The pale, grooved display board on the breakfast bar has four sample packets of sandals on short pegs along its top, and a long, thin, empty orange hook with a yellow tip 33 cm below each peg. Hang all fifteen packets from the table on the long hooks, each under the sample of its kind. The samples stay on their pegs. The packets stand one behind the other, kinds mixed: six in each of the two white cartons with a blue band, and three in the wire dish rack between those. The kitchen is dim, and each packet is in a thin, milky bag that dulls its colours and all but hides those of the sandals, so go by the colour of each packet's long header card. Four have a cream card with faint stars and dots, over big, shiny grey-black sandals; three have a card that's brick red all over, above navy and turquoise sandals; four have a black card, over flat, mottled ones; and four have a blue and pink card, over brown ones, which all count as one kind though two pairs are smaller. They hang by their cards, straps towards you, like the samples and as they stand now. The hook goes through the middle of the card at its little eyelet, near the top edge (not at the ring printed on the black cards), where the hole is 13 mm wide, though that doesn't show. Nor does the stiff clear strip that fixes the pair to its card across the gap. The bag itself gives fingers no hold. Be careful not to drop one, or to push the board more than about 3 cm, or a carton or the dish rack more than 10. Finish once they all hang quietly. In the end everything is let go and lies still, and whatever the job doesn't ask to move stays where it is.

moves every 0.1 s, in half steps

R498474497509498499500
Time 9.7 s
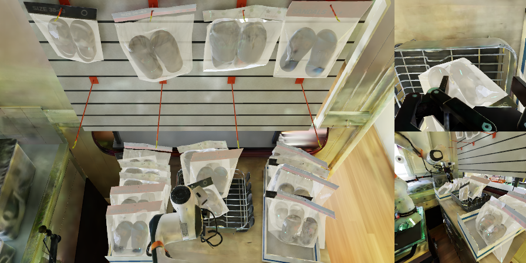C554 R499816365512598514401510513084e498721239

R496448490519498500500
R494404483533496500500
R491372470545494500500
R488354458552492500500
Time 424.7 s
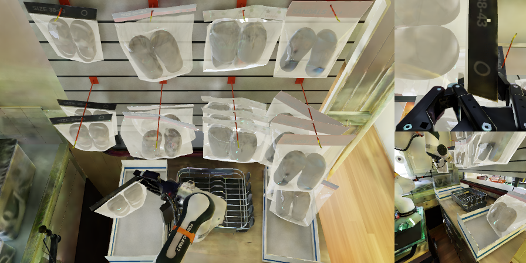C554 R445742378409500541500400500045e465730239

R437456546508520505490e506502472
R425450549509524506490e507504470
R417446545507526507490e508504467
R415444537504528510490e508506464
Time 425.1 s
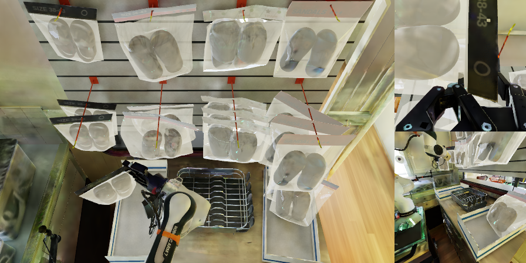C554 R435735385415495552504400496045e466731233

R414448525500528512490e510506463
R419454513497528514490e510506463
R423462501495526515490e511506465
R431470491492524514490e510506468
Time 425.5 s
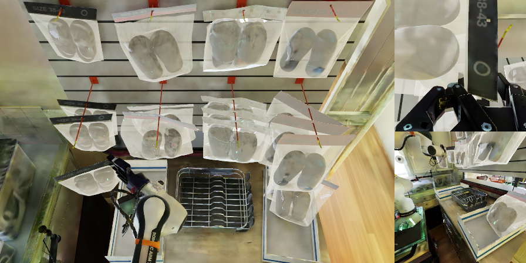C554 R422729387424490564511401497045e469731228

R444478486493520511490e509506473
R455484485494516509490e505506478
R473490491494512506490e500506486
R486492497498508504490e496504493
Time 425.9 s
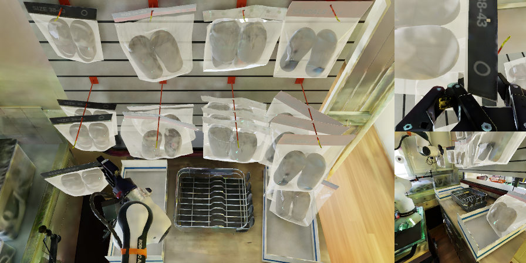C554 R415728384429489570516401501045e471731224

R497494502
R499494503
R498494504
R498494504
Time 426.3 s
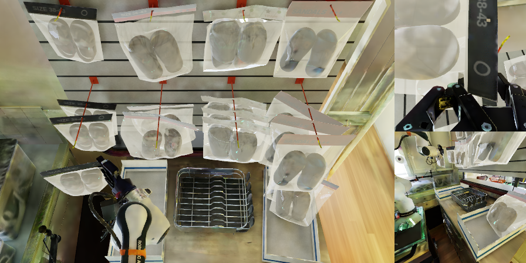C554 R415727384430489571517402501045e472731224

R497494502
R499496503
R500496504
R502498503
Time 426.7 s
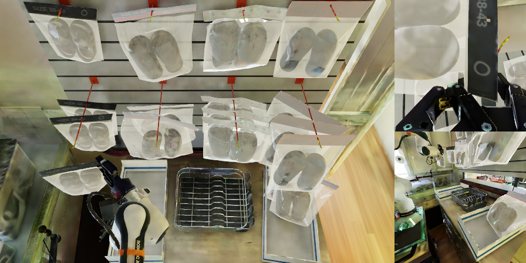C554 R415727384431488571517401501045e471732224

hold
hold
hold
hold
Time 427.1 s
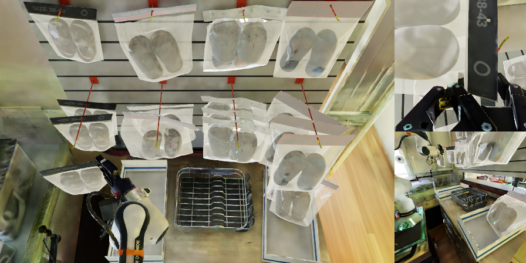C554 R415727385431488571517401500045e470732224

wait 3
R505484508
R512466519
R517440532
R522424543
R515438543
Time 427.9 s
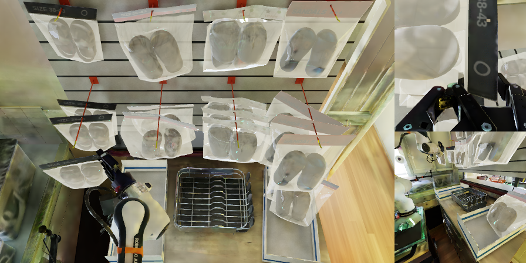C554 R417719387432487572516401498045e470731226

R507460538
R500480533494496499490
R495492529494496499490
R493496523494498499490
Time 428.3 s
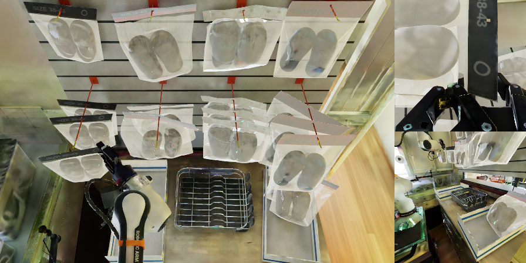C554 R418714391431486571517401497045e471729230

R494500518494498499490
R495502515494498499490
R497502511
R497504511
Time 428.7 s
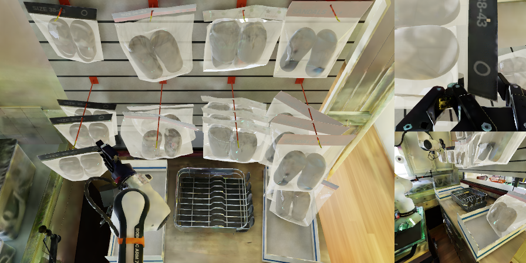C554 R417714392431487571517401498045e472729231

R499504510
R498504508
R500502507
hold
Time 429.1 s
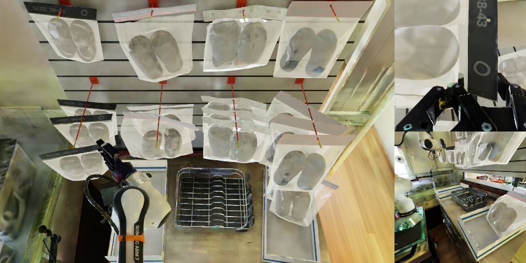C554 R417714393431488571516401500045e473728233

hold
hold
R498500497
R498500497
R500500496
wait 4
R497500499
R495500503
R492498510
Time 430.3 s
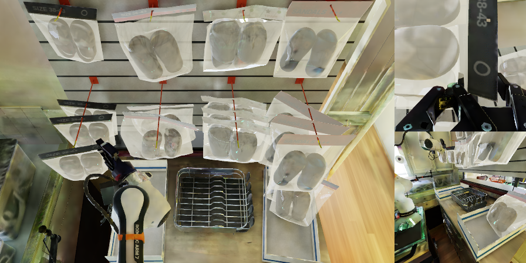C554 R417714393431489571516401500045e473728233

R489498516
R490498518
R493498523
R496500528
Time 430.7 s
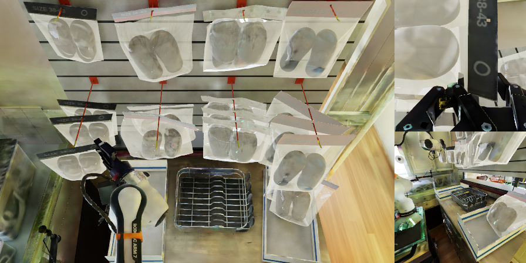C554 R415714394431489571516401501045e473727234

R500498526
R503502527
R505504527
R504504526
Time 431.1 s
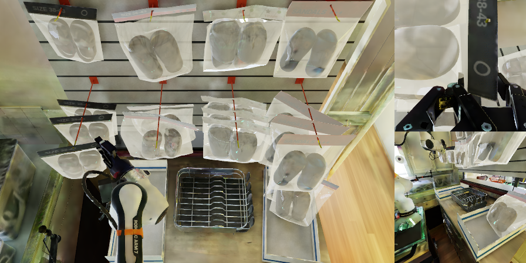C554 R415715396431489571517401502045e473727236

R504502521
R502500518
R501498513
R500498512505500497490
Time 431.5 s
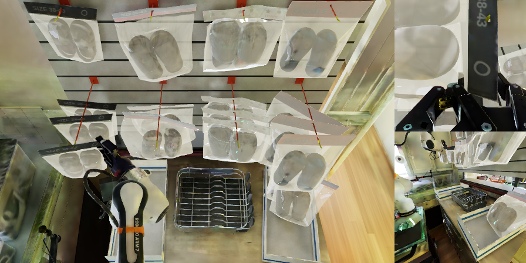C554 R415715397431489571517402502045e473727237

R500498512505500497490
R500498512505500497490
R502498511
R501498509
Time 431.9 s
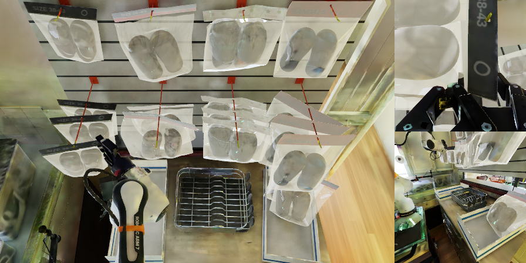C554 R416715398431489571516401501045e473726238

R500498504
hold
hold
hold
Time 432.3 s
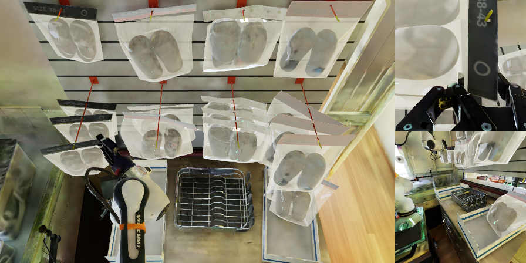C554 R416715399431489571516401500045e474726239

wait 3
R501500509
R500500523500502500490
R503502531498514501490
R508502535496526500490
R509500537494534501490
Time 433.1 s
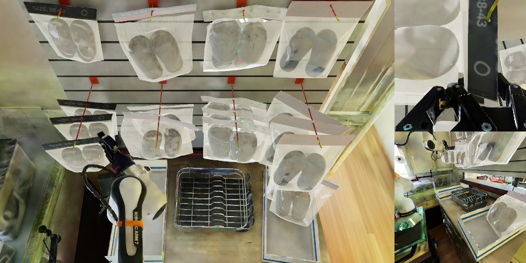C554 R416716403436490576516401500045e472726242

R506498532496534500490
R506496525498524501490
R508494524498516501490
R509496522500510500490
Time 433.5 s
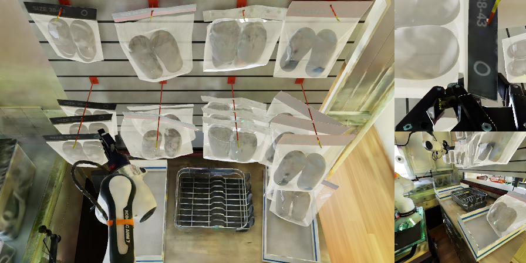C554 R416716406444491582516401500045e469727244

R509496522500508500490
R508496524
R508496524
R506496520
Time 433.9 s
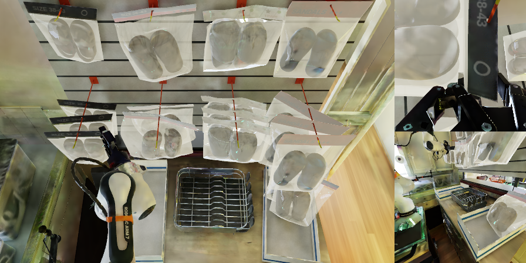C554 R416716409445491583515401500045e469727247

R506496513
R505496508
R505496504
R504496502
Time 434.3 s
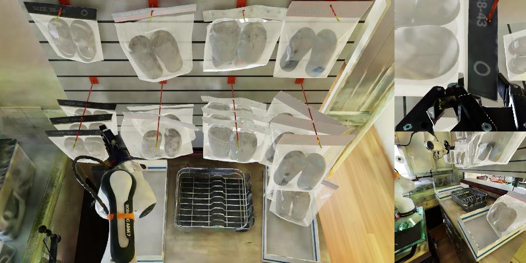C554 R417716410445491583516401500045e469727248

R504498502
R504498502
hold
R501498502498500501524
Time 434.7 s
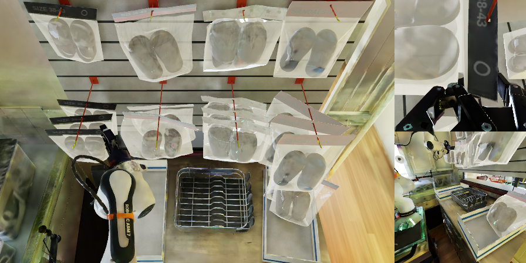C554 R417715410447491584516401500045e469727248

R501500502498500501524
R500500500500500500524
R500504500500500500517
R499508498499500498509
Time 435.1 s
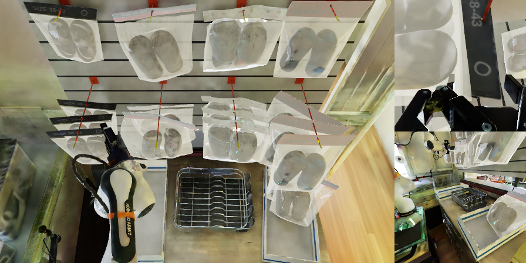C554 R417714410447491584517401500069e470727249

R499508498
R499508498
R500506500
R500506500
